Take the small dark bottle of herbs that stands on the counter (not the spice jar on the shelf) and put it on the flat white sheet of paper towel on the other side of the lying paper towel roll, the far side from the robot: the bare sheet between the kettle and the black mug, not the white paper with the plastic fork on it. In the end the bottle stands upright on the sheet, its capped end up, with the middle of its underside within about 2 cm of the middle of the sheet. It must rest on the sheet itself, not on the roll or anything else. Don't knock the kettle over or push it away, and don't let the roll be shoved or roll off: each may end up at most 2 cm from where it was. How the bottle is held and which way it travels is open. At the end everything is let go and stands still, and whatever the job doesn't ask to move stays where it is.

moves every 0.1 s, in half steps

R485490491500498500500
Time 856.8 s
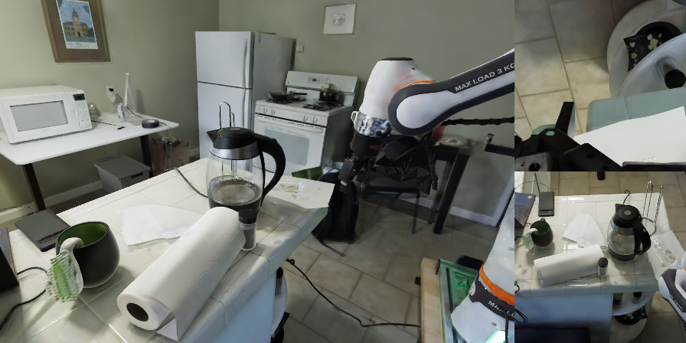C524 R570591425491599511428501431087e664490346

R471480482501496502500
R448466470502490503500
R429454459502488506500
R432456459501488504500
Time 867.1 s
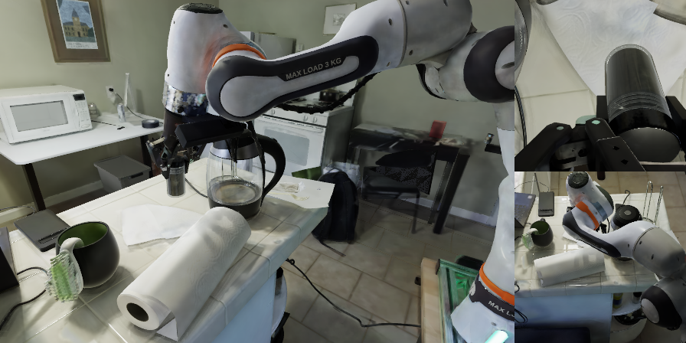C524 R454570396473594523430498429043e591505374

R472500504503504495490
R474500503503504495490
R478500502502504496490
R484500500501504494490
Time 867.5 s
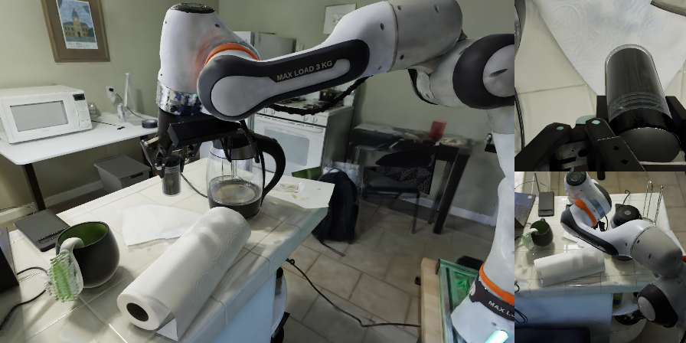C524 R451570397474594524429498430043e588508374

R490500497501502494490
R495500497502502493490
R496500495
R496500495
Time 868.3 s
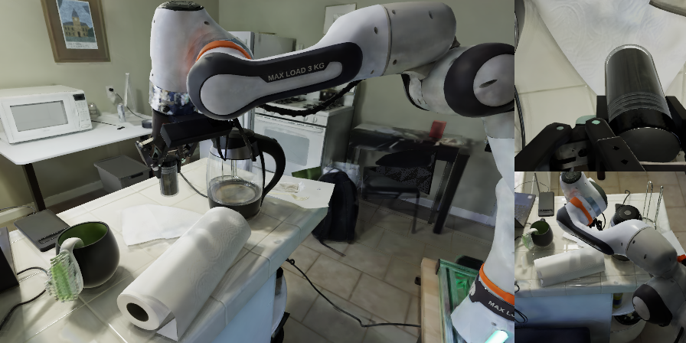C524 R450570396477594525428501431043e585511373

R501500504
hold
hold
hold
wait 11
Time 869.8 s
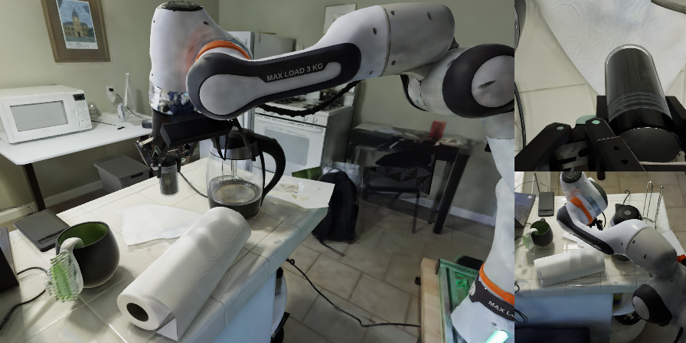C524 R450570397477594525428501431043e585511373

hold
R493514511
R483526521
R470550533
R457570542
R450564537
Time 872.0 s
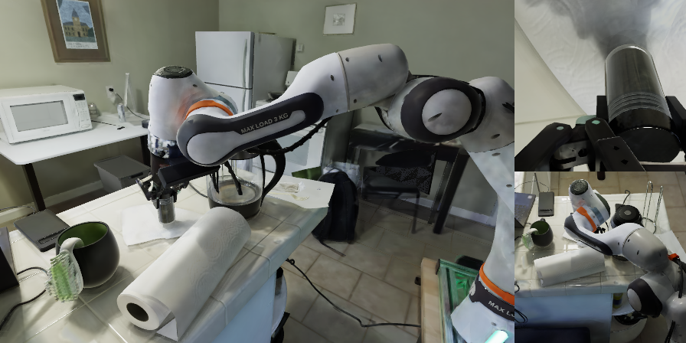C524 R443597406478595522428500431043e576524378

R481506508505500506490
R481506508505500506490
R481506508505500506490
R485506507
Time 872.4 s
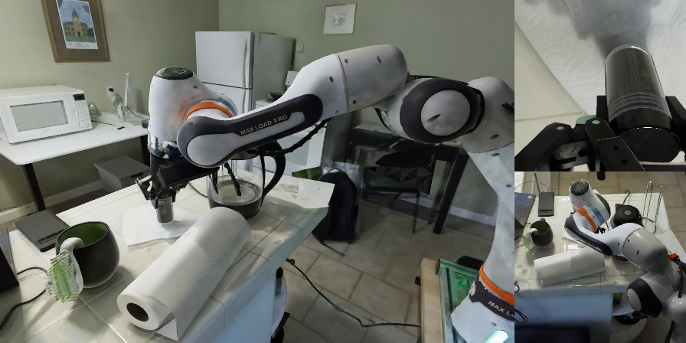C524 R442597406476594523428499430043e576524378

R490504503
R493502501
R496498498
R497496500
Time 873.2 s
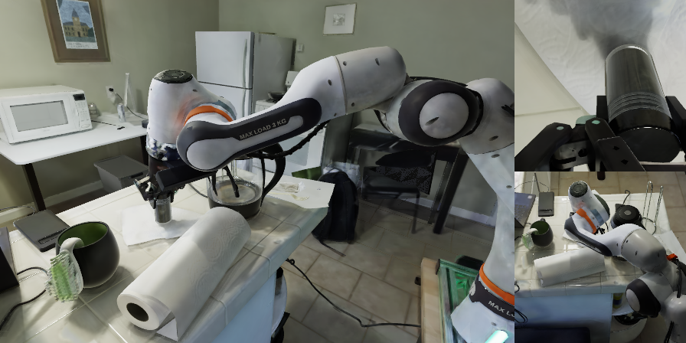C524 R440597407475594525428499431043e575525378

hold
hold
R502502499499500498540
R502502499499500498540
R502502499499500498540
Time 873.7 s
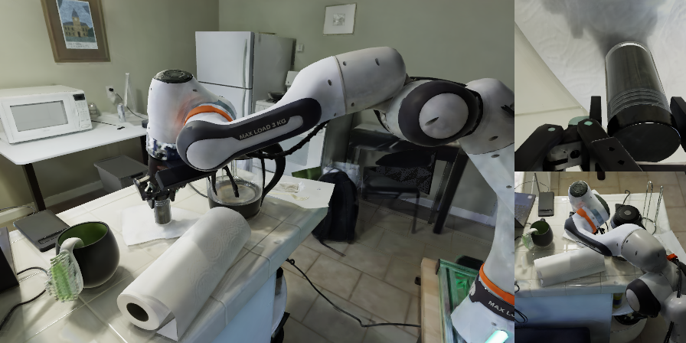C524 R440597407475594525428499431056e575525378

R502502499499500498535
R503504498499500498527
R503504498499500498517
R503504498499500498508
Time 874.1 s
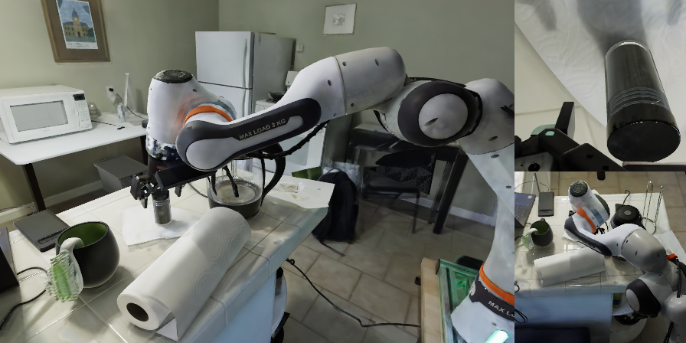C524 R440597407475594525428499431087e575525378

R503502498
R503500498
R503500498
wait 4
R508472491
R516446485
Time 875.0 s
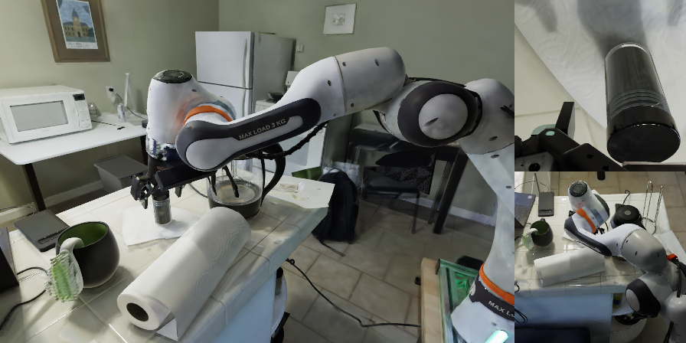C524 R440597406475594524428499431087e575524378

R527406476
R538374468
R543368464
R543374464
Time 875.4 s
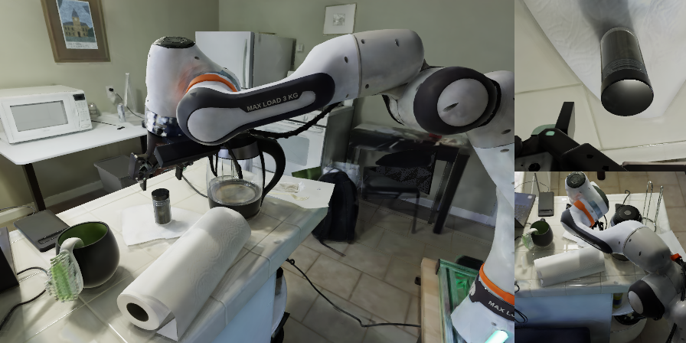C524 R443580403475594525428499431087e579519376

R536420474
R524462486
R516494495
R512510499
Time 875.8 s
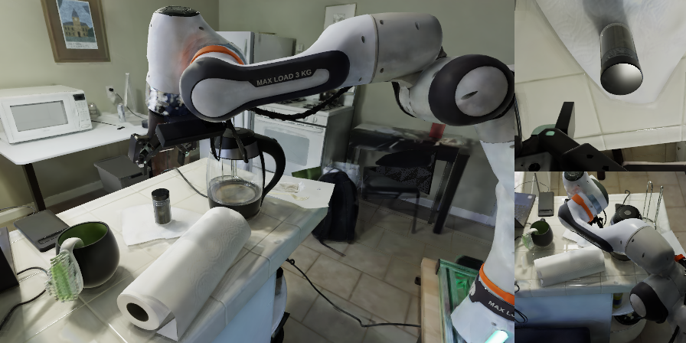C524 R446571400475594525427499431087e582515374

R510512500
R509510498
R507508499
R507502502
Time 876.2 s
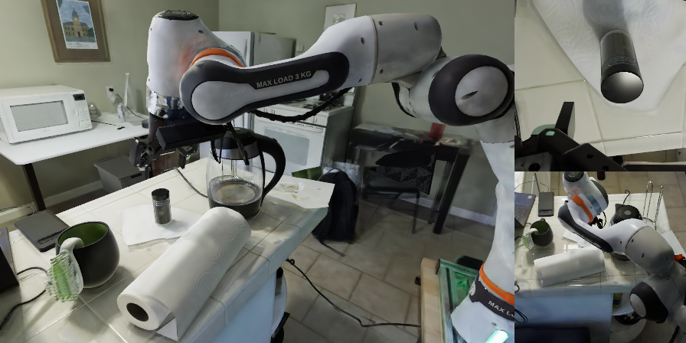C524 R446573400476594524427499431087e582515374

R505498503
R504494505
R501494502
R498494501
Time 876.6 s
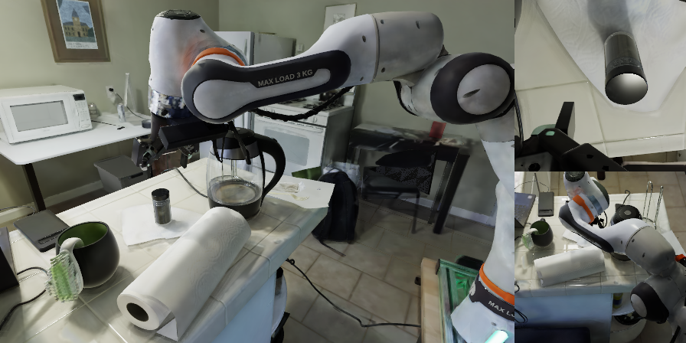C524 R447573400476594524428500431087e582514374

R497498500
R496502501
R496502501
R497502500
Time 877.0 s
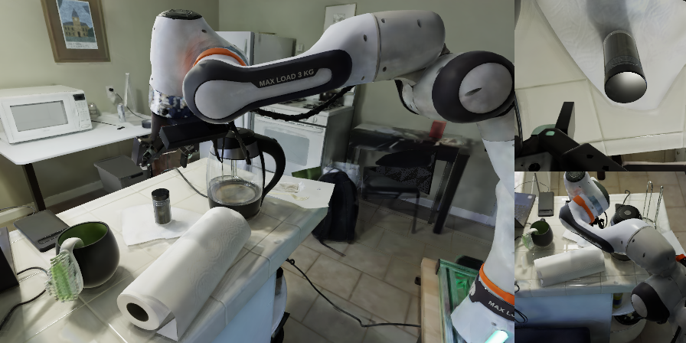C524 R447573400476594524428499431087e583513374

hold
hold
hold
hold
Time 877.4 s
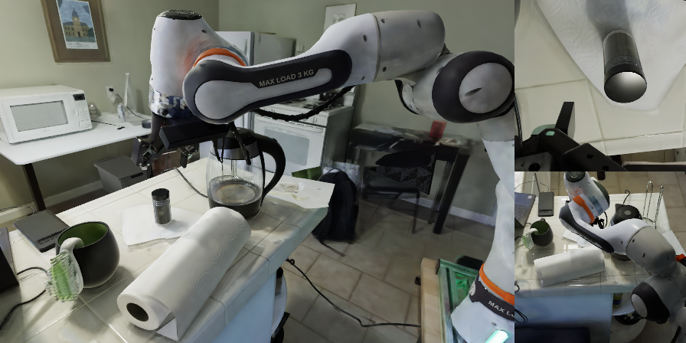C524 R447573400475594524428499431087e583513374

hold
hold
hold
hold
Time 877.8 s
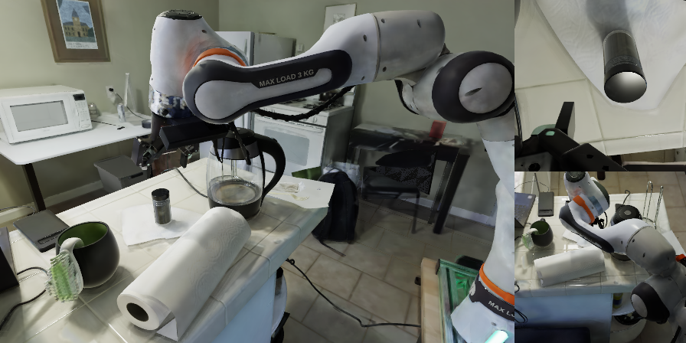C524 R447573400475594524428499431087e583513374

hold
hold
hold
hold
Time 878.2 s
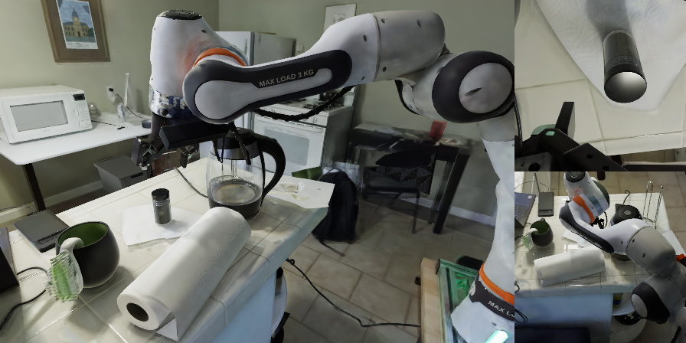C524 R447573400475594524428499431087e583513374

done
